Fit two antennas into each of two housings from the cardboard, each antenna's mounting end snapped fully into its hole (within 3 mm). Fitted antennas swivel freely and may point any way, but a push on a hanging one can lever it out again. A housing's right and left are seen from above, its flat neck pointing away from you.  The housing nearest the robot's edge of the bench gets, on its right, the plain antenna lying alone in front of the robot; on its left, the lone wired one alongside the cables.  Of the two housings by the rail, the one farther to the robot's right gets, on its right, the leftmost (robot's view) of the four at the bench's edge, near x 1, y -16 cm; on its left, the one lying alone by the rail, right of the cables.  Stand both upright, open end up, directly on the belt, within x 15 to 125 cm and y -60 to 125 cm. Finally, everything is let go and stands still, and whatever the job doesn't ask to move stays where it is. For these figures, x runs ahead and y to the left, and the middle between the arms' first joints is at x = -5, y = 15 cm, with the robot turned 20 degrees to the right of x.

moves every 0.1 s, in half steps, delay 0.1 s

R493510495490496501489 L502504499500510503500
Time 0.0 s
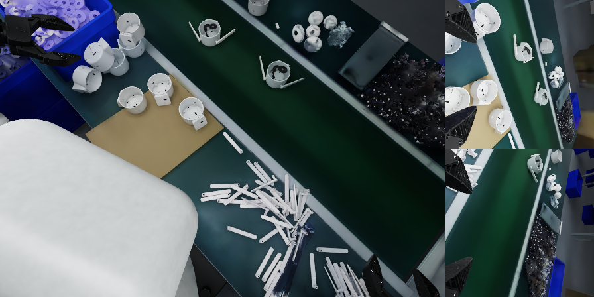C574 R604660229524559577595503468093e513649174 L404655372578556528533500406092e371637275

R487520488480490501489 L502508499498522507500
R474536480466472503485e536466408 L502518496499544514500e441442551
R466550474453458504490e556448382 L503526495499562520500e434420576
R460564466445440500490 L496542493498578528500
R455568467446424499494 L499544493499590530500
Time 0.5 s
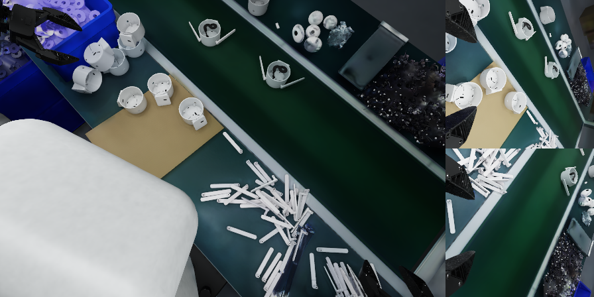C574 R600668224508578562599498490076e520643160 L405658370576565499496503400092e365627286

R463564466455416497492e581414419 L502542499507592529500e489378642
R468558469465410493495e584408432 L497544497511594531500
R474556467475406493493 L492548494515594529500
R474554470483406496495 L490546495520596525500
R479548473492406499494e585422500 L489546496527604522500e592448603
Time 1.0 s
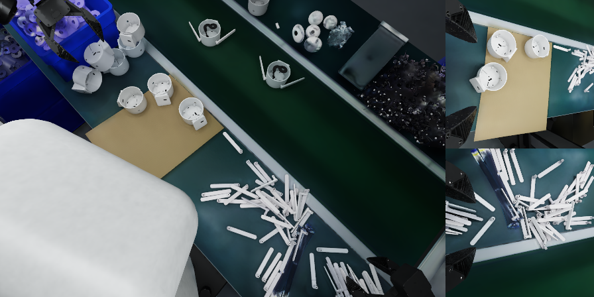C574 R591682218478593528575498566066e540624146 L407668369544580459428504431092e367605316

R483542478496404501500e595418518 L483548499535620522500e604460595
R486540472494404500494 L476550503544638520500e609470585
R486542478497404500500 L471550509551652516500e601480571
R490538485498404501495 L477546510558656515500e552468545
R499520498500446500500e537496555 L486526512539614508500e529430539
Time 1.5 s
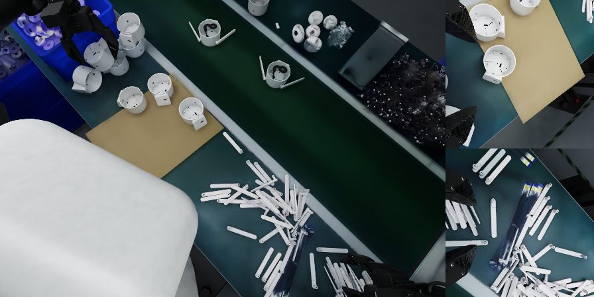C574 R585693211466594495486500599058e558614156 L407680368501593464400503504092e380600329

R504504510500488500500e524476516 L491504508516568500500e523408536
R502512487497458497500 L480510504514574498500e504406523
R488528486500418500500 L476524500520596493500e468424496
R486536496500404500500 L483534499525618486500e433438471
R492532497500404500495 L491540502527638476500e408446450
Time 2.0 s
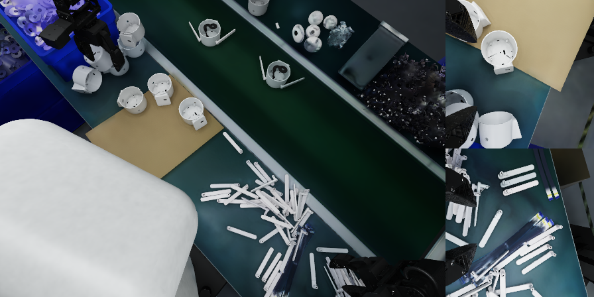C574 R583698209473594480439500579057e565613170 L408685368490597480413501550092e381589332

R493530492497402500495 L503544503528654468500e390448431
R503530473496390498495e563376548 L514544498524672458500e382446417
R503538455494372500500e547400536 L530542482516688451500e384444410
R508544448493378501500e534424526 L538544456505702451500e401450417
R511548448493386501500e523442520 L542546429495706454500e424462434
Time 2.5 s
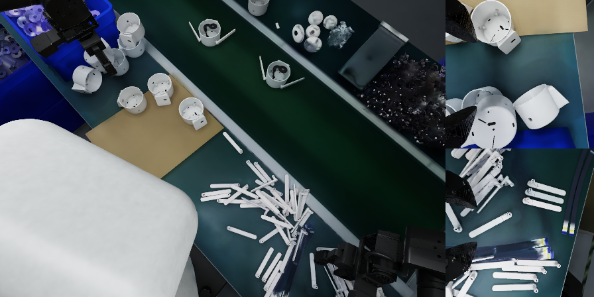C574 R580705213486595472410500543051e572605180 L406693379498600505449495586092e370583326

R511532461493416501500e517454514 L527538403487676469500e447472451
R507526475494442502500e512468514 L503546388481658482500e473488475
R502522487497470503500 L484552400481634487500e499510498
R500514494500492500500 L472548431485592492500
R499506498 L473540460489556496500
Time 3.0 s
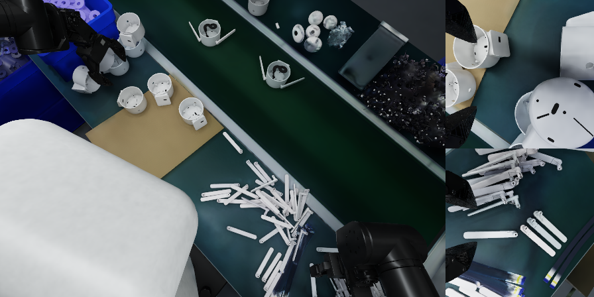C574 R582712207500594466400500500051e575598183 L413700371521597493543497590092e363581320

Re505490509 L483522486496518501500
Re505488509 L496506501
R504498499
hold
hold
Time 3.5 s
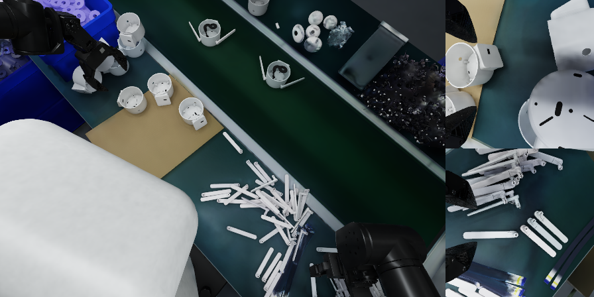C574 R582712207500594466400500500051e576596183 L411704368520597486556500583092e365584322

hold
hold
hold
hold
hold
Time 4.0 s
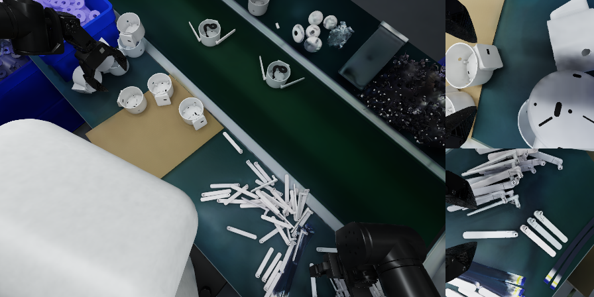C574 R582712207500594466400500500051e576596183 L411704368520597486556500583092e365583321

R491500484500500500473 L494502484500482500500
R482500468500500500473 L487502469500464500500
R478500456498500501479 L479502455497458500500
R479500457498500501492 L482502455497458500500
R482516468 L490518464498470501500
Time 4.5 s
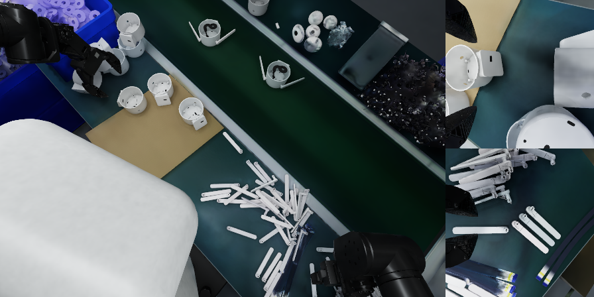C574 R578712201501594466400500500025e575596179 L408705362524597493530500595092e362580318

R486530475e500498500 L499532472498480501500
R493534485e502500511 L510544481499490498489
R502528490 L514548488499498498488
R503526497 L512546492497500500479
R499526496 L509540495498500501484
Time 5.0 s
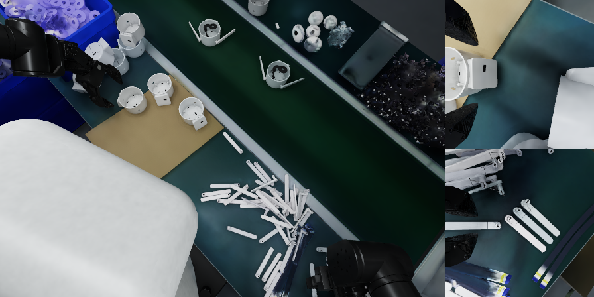C574 R577719198500594466400500500024e575596179 L409714358524597495522500598083e362582319

R497520497 L507528496500500500484
R497514497 L505518496500500500490
R499508496500500500476 L502510499500500500463
R499506496500500500476 L502506499500500500467
R500504497500500500483e504494507 L502502499500500500475
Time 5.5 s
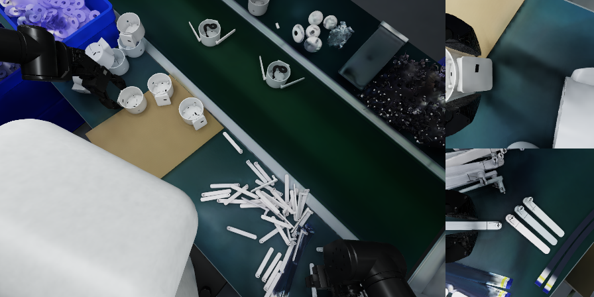C574 R577723198500594466400500500015e575598181 L410719358524597495522500598055e365585321

R500502497500500500488e504494507 L502500499500500500483
R500500497500500500488 L502500499499500498483
R500502497500500500488 L502500499499500498483
hold
hold
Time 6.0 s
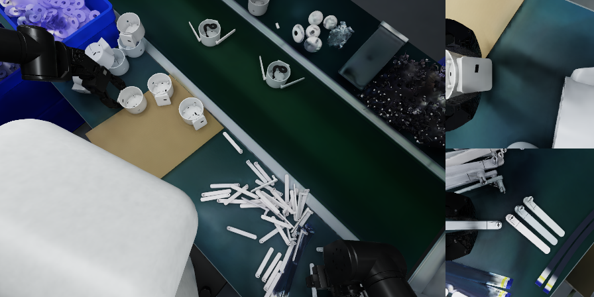C574 R577723198500594466400500500013e575597181 L410719358524597495522500598051e364585321

hold
R500490497 L498490501
R500478497 L496478501
R497454500500502500490 L493452501500498500490
R498436507500504500490 L493430504500496500490
R484428524500520500490 L506418489497478497490
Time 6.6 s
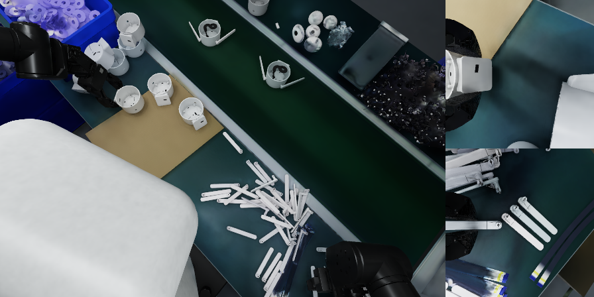C574 R576715197499594465400500501013e575594179 L408712357524597493521502598051e361581318

R469426538502534499490 L519418470495464494490
R448440559503558497490 L541432438491444492490
R430452569502578499490 L557444419486424491490
R412464579500596500490 L574454399480416489490e485466473
R402468583497606500490 L578458395475412490490e490472479
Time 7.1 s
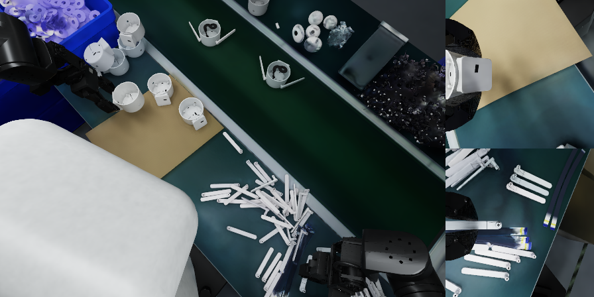C574 R561702213483595473415500553013e575591174 L419697340533594499464514592051e355571309

R395472578497602503490 L581460395468412494490
R391476573500596503490 L585458397464410495490
R396482572500588503490 L591452407459412496490
R427486545500556503490 L554470443475452498490
R430486545501552504490 L554470450475454498490
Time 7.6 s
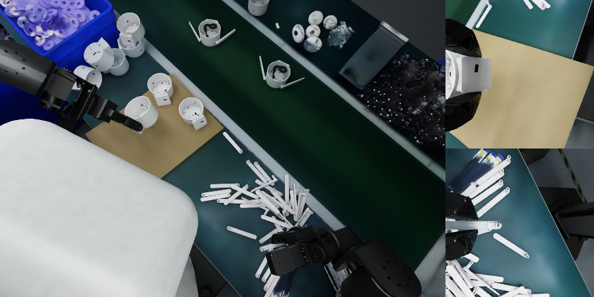C574 R540697231468594492476500597013e573590166 L437688318537593496416535542051e353569306

R455492537501544502490 L539480469482464500490
R433488545501548502490 L557468450470456499490e509504516
R452494536500544500490 L539478474477466501490e509500513
R427488547501548504490e500536524 L556468454469458501490
R451494538498544501490e498536523 L537478473477466501490
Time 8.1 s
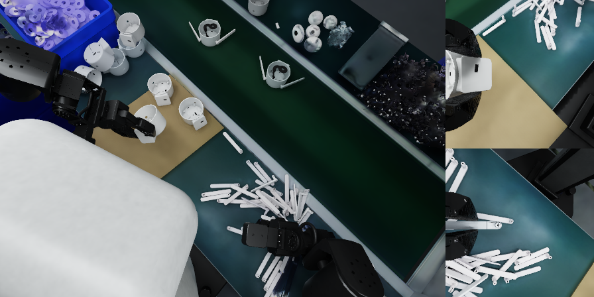C574 R528696242468595507521500598013e573593167 L448682309539592489408539499051e355571309

R430490542501544504490 L558468460466460500490
R433496553501560502490 L573462455447438506490
R433492545501546502490 L591456450436436508490
R451492532501528502490 L589458457433440511490
R479496518501514502490 L587466472431444512490
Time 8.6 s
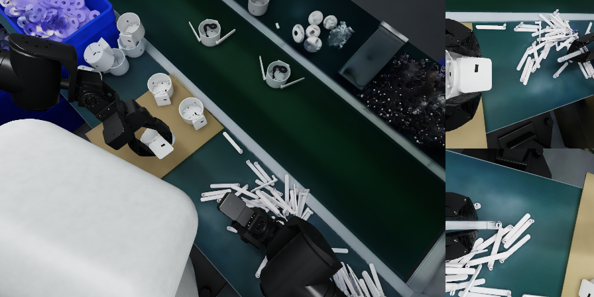C574 R514695253475595521563500578012e571606177 L466673295543583465425512436051e362579318

R488496508 L585474476428446515490
L581486483422452517490
L576494481421458516490
R497500503 L573502471423468509490
R494500505 L568508454423476500490
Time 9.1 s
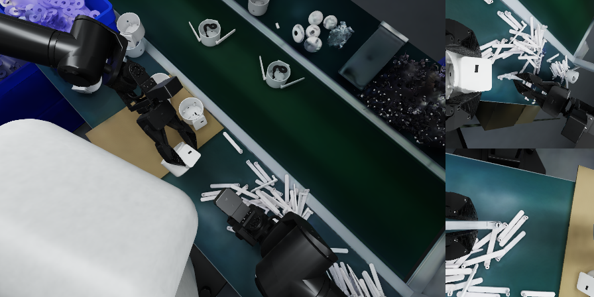C574 R512695254474594521564500577013e570610180 L484667287553556437455456423051e376589329

R483500514 L566510442435484493490e553588507
R473500521 L565512435448492489490e553598494
R466498527 L559502443464496489490
R465498530 L550502457479498491490
R473498524 L528502478492498497490
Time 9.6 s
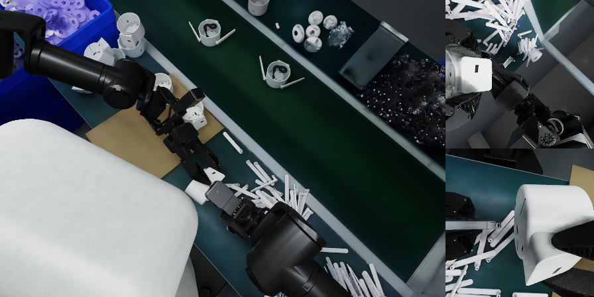C574 R506695259474594521564500577013e568615187 L502668272563518424457427447051e389608330

R481498514 L514500488
R494500505e502496517 L506502500
Re505490512
R504500502
hold
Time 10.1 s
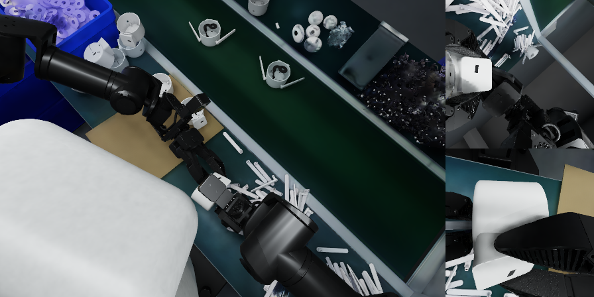C574 R503694261474594522564500577013e567618191 L504668270563517424456427448051e391610330

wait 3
R497498497
R492494494
R493490495
R496488501
R500490503e509484511
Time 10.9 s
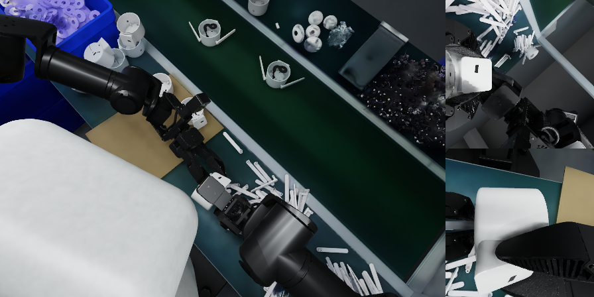C574 R503693260474594521564500577013e567617191 L504668271563517424457427448051e391610330

R497490503e512482511
R503492503
R503492503
R501492502
R500488503
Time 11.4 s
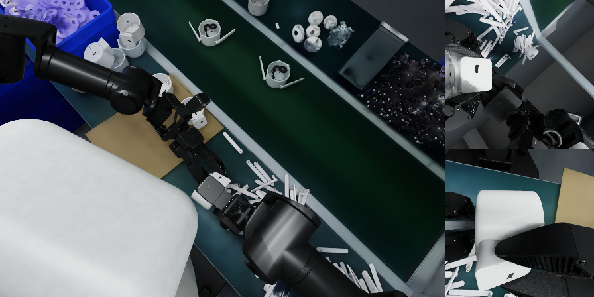C574 R503692260474594521564501577013e568615193 L504668271563517424457427448051e391610330

R500492503e509484508
R498496504e509484508
hold
hold
hold
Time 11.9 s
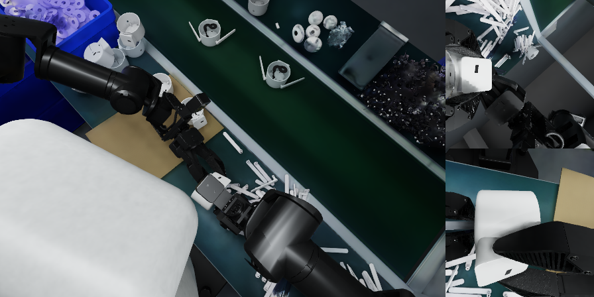C574 R503690261474594521564500577013e569614194 L504668271563517424457427448051e391610330

hold
R500492500
R500486500
R501482502
R498480501e512478511
R497486503e511478509
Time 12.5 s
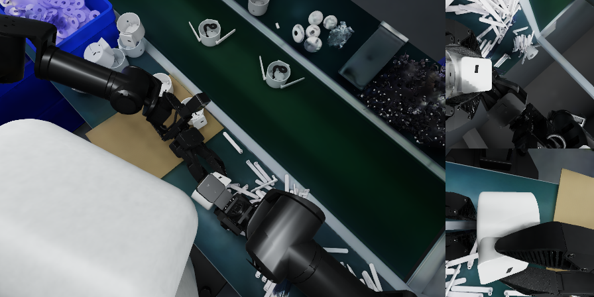C574 R503688260474594521564500577013e569613194 L504668271563516424456427448051e391610330

R497492503 L498504501
hold
hold
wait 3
R497498500501500502519
R498498501501500502519
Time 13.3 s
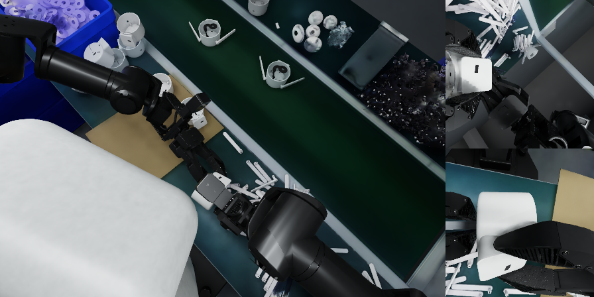C574 R503687261474594521564500577013e571611196 L504668271563517424457427448051e391610330

R500500500500500500516
R507504499499500498507 L500496497
R503502500 L500496497
L500496497
hold
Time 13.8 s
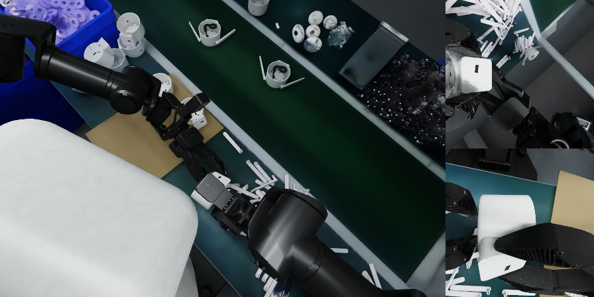C574 R503687261473594521564500577031e571610195 L503669271563517424457427447051e391610330

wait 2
R502500499
R506494495
R512490492e516466494
R528484478e523446469
R549484462
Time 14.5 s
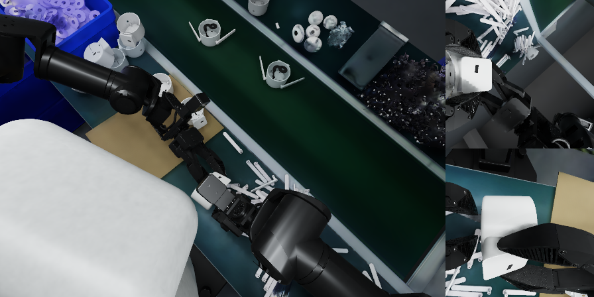C574 R505685259473594521564501577031e572605191 L503668271563517424457427447051e391610330

R553504446500490497514 L499498498506500495490
R549524434502480499514 L497496497511500491490
R535564422497468500517 L492494494527500479490
R524594421496462498510 L489490491541500467490
R511612427494466500505 L482486479556500454490
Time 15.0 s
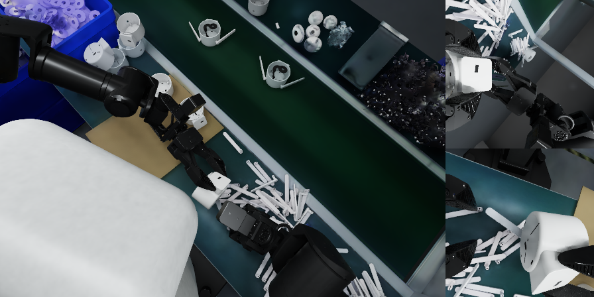C574 R515692248470594519548498587047e575595175 L503667270565520427448441438051e388609329

R505614442494472500500 L476488473566500445490
R501592462494482500500 L471490467569500440490
R499568474496490501500e491532505 L471496470571500441490
R498538489e493524498 L470506468569500442490e465506472
R498520494 L474510470569500440490e471514472
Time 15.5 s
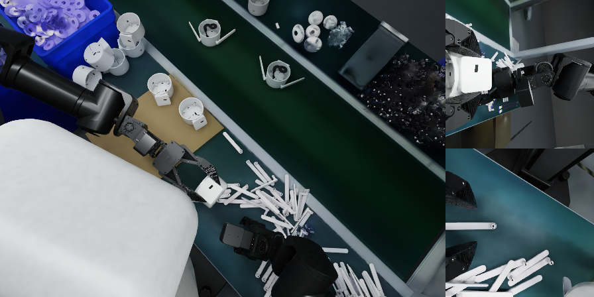C574 R516713238468594511532500595050e573599174 L498665264577525442437520425051e378606325

R497504503 L479514479559498449490
L484514485548498458490
L492514494533498474490
L495512494519500486490
L498506501509498492490
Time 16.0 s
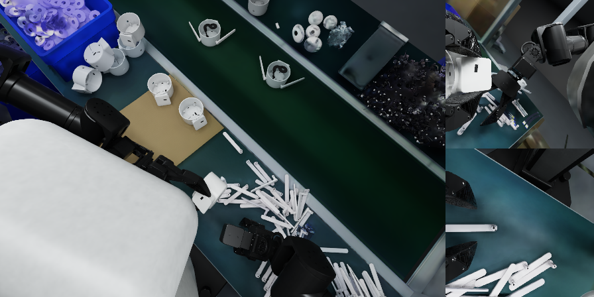C574 R516715238468594511532500595050e573601174 L494668259586517451456573448051e375609321

hold
L500504503
hold
hold
R504506502500500500474
